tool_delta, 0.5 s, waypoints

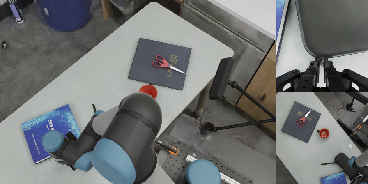R -290 1268 390, 2 100 3, 70 0 -71, 7. Camera 1304, 0 86 51, 100 0 0

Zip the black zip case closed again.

R503511501499496506493
